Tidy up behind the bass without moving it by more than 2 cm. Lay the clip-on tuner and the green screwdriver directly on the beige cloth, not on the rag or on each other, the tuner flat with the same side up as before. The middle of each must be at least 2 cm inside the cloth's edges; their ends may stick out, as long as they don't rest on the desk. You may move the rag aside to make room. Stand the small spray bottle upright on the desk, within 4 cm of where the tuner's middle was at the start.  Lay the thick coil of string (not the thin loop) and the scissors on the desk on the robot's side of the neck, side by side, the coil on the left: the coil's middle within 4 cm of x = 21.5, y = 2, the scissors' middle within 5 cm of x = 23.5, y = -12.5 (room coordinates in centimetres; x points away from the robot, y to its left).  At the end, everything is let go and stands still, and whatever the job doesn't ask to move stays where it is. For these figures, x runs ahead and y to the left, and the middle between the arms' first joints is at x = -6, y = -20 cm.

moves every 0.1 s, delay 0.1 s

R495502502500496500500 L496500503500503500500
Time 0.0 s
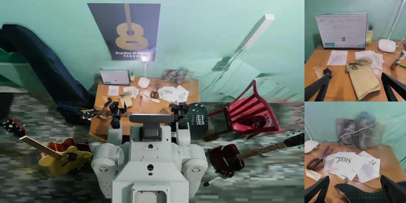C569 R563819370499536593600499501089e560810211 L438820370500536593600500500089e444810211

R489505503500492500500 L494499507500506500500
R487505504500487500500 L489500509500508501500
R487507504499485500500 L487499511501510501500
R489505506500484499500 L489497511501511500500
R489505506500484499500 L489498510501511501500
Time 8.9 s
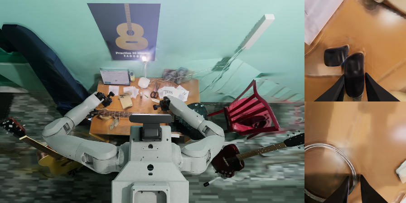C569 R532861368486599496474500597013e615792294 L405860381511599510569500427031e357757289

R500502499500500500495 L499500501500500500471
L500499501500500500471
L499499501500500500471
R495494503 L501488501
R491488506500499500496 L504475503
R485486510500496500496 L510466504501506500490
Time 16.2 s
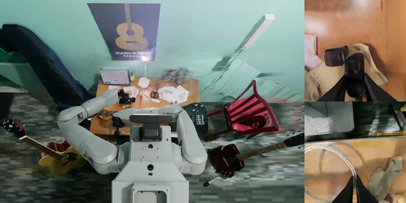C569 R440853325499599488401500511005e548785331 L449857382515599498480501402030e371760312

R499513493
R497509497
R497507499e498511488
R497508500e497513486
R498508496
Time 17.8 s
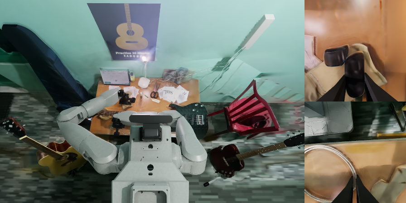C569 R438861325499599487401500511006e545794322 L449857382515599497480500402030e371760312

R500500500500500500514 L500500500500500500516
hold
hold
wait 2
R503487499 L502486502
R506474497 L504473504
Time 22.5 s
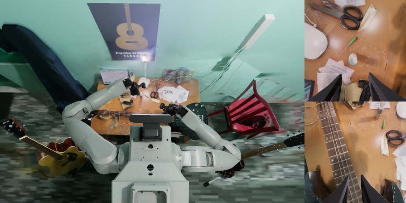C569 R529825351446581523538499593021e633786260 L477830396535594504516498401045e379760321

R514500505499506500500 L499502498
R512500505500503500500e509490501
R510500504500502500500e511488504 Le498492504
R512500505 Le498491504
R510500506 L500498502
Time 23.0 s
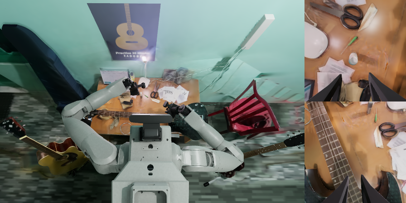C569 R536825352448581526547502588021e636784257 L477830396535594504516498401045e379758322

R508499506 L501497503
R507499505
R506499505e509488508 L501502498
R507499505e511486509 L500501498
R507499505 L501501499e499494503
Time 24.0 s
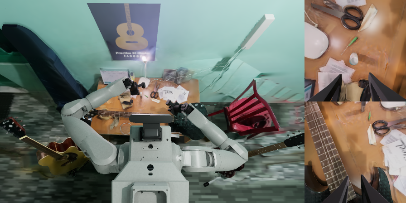C569 R541824356449582527547500588021e640778260 L477830396535594504516498401045e379756323

hold
hold
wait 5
L504508502
L507518503
L510528503
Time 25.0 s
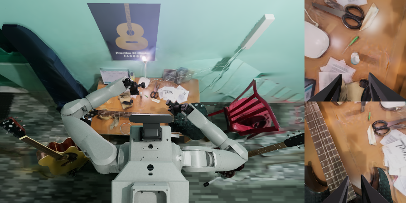C569 R541824356449582527547500588021e640778260 L476831398534594505517499401045e379756323

L516533500
L518534495
L515529496
L511520499
L508516501
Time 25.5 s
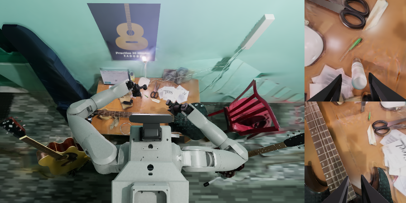C569 R541824356449582527547500588021e640778260 L480844399534594505517499402045e385762325

L505509500500500501460
L504504499500500500460
L503501499500500500469
L502501498500500500483
L502502498500500500483
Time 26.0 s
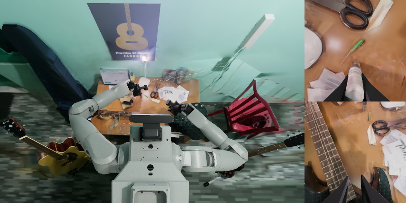C569 R541824356449582527547500588021e640778260 L481847400534594506518500402018e387763326

L502502498500500500483
L499492498e496492502
L497480498e491486502
L491473496
L485468501
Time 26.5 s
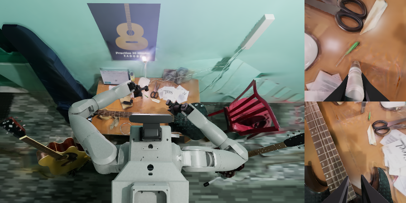C569 R541824356449582527547500588021e640778260 L483845396534594504516499401018e386762326

L485478505
L490490504
L498497501
hold
hold
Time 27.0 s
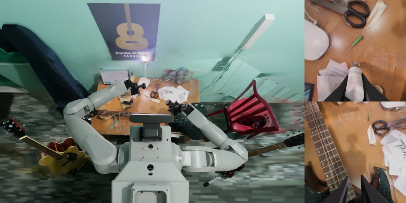C569 R541824356449582527547500588021e640778260 L477837399533594507518501402018e381757324

hold
L492497498
L483496496
L472495494
L462495494
L458495494
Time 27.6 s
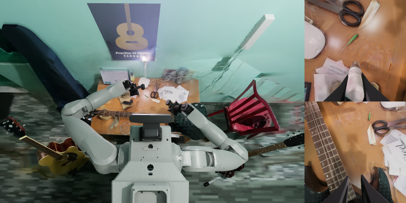C569 R541824356449582527547500588021e640778260 L476835396535594505516499401018e379756323

L460495494
L462495494501501501490
L464496494501503500490
L463498495500504500490
L461498496500503501490
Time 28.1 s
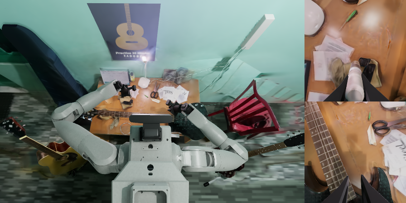C569 R541824356449582527547500588021e640778260 L458834393534594504515499401018e368751314

L462498496501503501490
L462498496501504500490
L461500495501504500490
L462501495501504501490
L461501496500504501490
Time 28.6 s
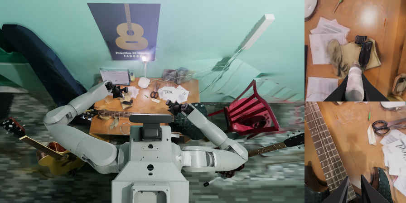C569 R541824356449582527547500588021e640778260 L440834389535594501506499400018e361745306

L462500496500504500490e489497482
L462500497e490498481
L461502495501502500490
L461511488
L462513489
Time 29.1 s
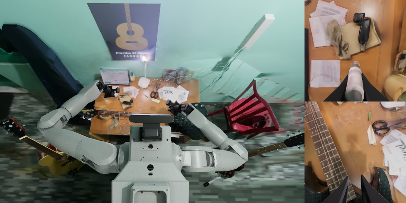C569 R541824356449582527547500588021e640778260 L425833389536593501500501400018e356743299

L467513493
L474514494
L481514494
L487513494
L490512496
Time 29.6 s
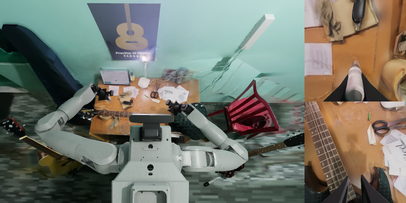C569 R541824356449582527547500588021e640778260 L411840385535594499499500400018e354742295

L491511497
L493508498
L495507498
L496507499
L496508498
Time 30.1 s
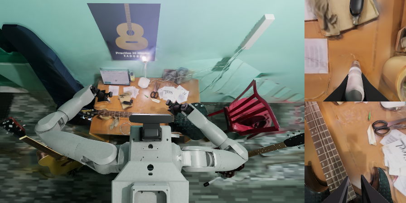C569 R541824356449582527547500588021e640778260 L408844384535594500500500400018e354743294

L497507498
L497506498
L497506499
L497505499
L498503499
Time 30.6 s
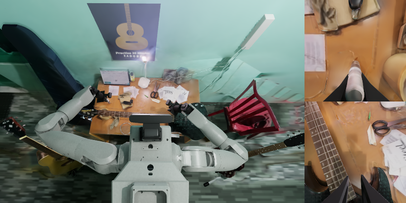C569 R541824356449582527547500588021e640778260 L406846383535594500500500400018e354744293

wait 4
L499502500
L499503499
L499503499500500501539
L499503499500500501539
L500502499500500500532
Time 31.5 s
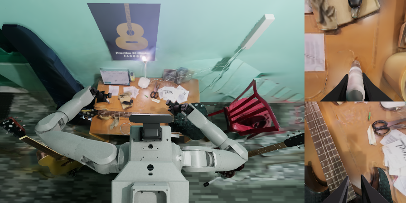C569 R541824356449582527547500588021e640778260 L405847383534594500500500400034e354744293

L502500500500500499512
hold
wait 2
L505487500
L509474500
L516467501500497500500
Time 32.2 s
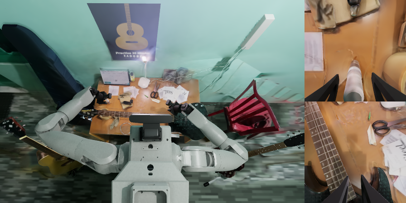C569 R541824356449582527547500588021e640778260 L407847382534594499500499400055e354744293

L520465506501493500500
L523473507501491499495
L529481504500490498495
L533489504501490498491
L535494503501490497495e505512502
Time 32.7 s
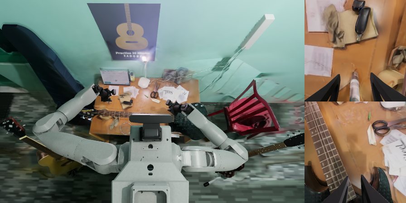C569 R541824356449582527547500588021e640778260 L418834384535593504514499401049e353742293

L536498504501489497492e507516503
L541505500500489496495
L542511495498489496492
L541508499499489496495
L539503504501488496493
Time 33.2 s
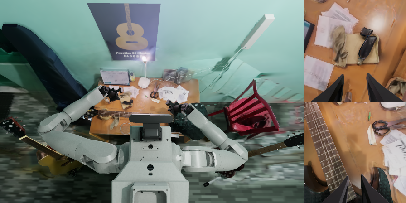C569 R541824356449582527547500588021e640778260 L435834386538591514535500406037e356748295

L539503503502488496495
L538505500501488496500
L538507498500489496500
L538507498500489497500
L537506499501489497500
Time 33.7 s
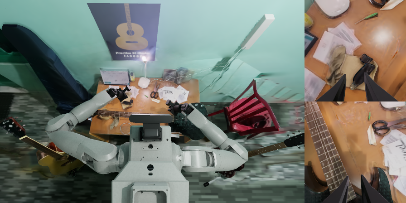C569 R541824356449582527547500588021e640778260 L452835390538589527556501417031e361758297

L537504500501489496500
L536506498501489497500
L536507498501490497500
L537506497500491497500e519519509
L536505498500490497500e519516511
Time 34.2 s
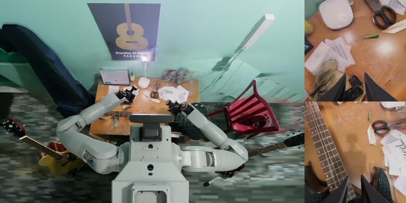C569 R541824356449582527547500588021e640778260 L468838391534586538572501431031e370771299

L534502501501491498500
L534495507503491498500
L534499504502491497500
L534503500500491497500e523515512
L533507496499492499500e523512514
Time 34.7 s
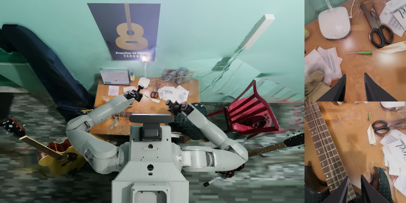C569 R541824356449582527547500588021e640778260 L482838393529584546584501445031e381780303

L531502500500493500500
L530494510502491499500
L531497506501492498500
L533502501500493498500e527512513
L532507499499493499500e527510513
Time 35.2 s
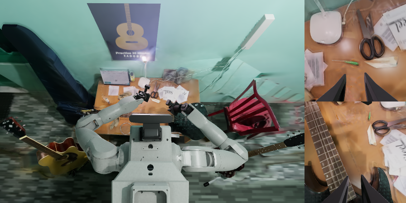C569 R541824356449582527547500588021e640778260 L494838394522584550590502457031e392787307

L530507504499493499500
L527506512501493499500
L523508513501494499500
L516510508500495499500
L511509507
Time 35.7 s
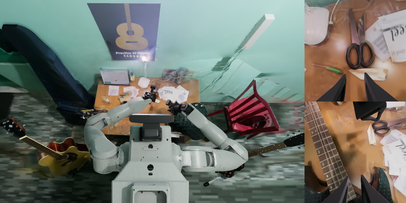C569 R541824356449582527547500588021e640778260 L508845396517584551595500469031e406793311

L507509507
L504509507
L504507505
L504503504
L504503504
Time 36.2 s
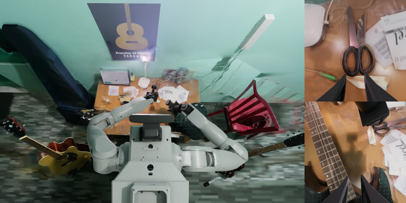C569 R541824356449582527547500588021e640778260 L510849398515585551596500471031e411795312

L503504505
L503506504
L503504504
L503501504
L502498503
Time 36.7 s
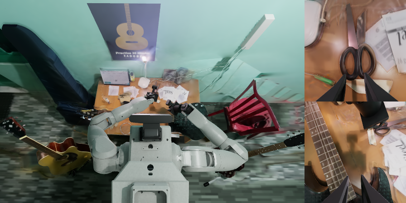C569 R541824356449582527547500588021e640778260 L511852399515585551596500471031e412795312

L502497502
L501498502
L501498502
L502498501
L501498501
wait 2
